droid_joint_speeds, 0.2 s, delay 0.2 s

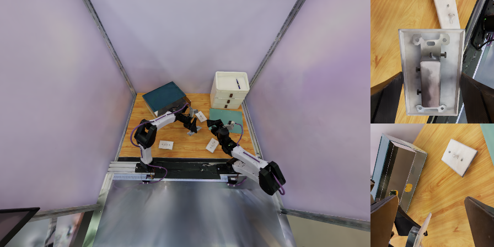R joints 33 54 19 20 24 65, 301 -162 167, 96 13 -23, -12 -55 -83, 85. L joints -35 109 80 -31 47 -6, 268 -35 127, -13 -80 -58, -62 -39 68, 69. Camera -158 25 954, 50 1 -86, 2 -100 0

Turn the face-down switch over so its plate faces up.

[0.79, 0.54, -0.31, 0.95, 1.15, 0.56, 0.00, 0.01, 0.12, -0.38, 1.37, 0.07, -1.21, 0.34]
